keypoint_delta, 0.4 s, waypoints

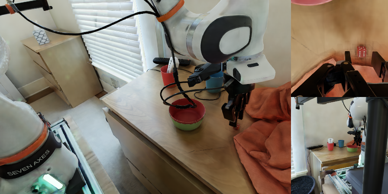R 218 400 348, 7 99 -11, 72 2 69, 38. Camera 442, -10 61 79, 99 16 0

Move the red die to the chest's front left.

R505525499508502505501499499
